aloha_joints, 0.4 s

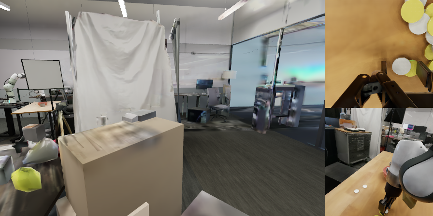R joints 19 33 -1 -125 21 160 -1, 526 178 14, -1 13 -99, 0 99 13, 46. Camera 2899 -3476 615, 7 98 -20, 100 -7 0
[0.335, 0.584, -0.021, -2.181, 0.364, 2.786, -0.024, 0.55]

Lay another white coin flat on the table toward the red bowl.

[0.338, 0.576, -0.021, -2.202, 0.363, 2.802, -0.030, 0.50]
